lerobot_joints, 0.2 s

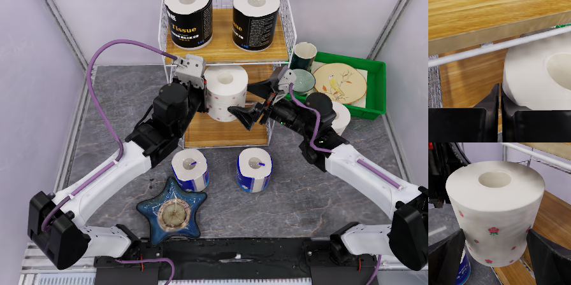R joints 29 75 51 32 -28 3, 329 -22 325, 52 84 13, 85 -53 1, 77. L joints -39 76 65 4 -19 -3, 373 71 326, 93 -34 -12, -34 -94 3, 0. Camera -155 24 956, 49 3 -87, 0 -100 -3
{"right_j1.pos": 29.2, "right_j2.pos": 75.5, "right_j3.pos": 50.9, "right_j4.pos": 32.3, "right_j5.pos": -27.6, "right_j6.pos": 2.7, "right_grip.pos": 92, "left_j1.pos": -39.4, "left_j2.pos": 75.8, "left_j3.pos": 65.2, "left_j4.pos": 3.6, "left_j5.pos": -19.0, "left_j6.pos": -3.3, "left_grip.pos": 0}

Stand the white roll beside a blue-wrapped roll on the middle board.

{"right_j1.pos": 29.4, "right_j2.pos": 78.3, "right_j3.pos": 49.1, "right_j4.pos": 36.6, "right_j5.pos": -30.0, "right_j6.pos": 3.5, "right_grip.pos": 90, "left_j1.pos": -38.9, "left_j2.pos": 76.3, "left_j3.pos": 61.6, "left_j4.pos": 9.7, "left_j5.pos": -14.7, "left_j6.pos": -2.6, "left_grip.pos": 0}
